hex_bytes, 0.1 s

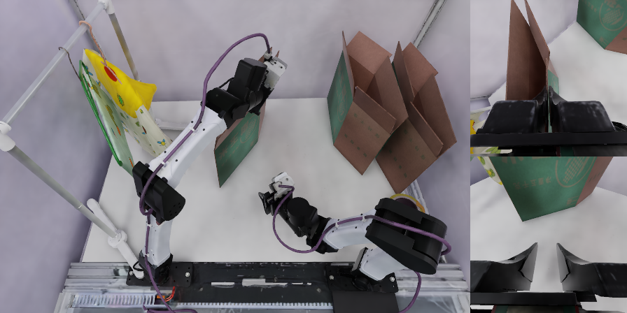R 63 851 395, -52 20 83, 85 0 53, 40. L 35 639 603, 35 53 77, 78 29 -56, 2. Camera 953, -4 85 53, 100 5 0

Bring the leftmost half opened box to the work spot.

8008008008008008008867D48097F97EA7D580CFFF
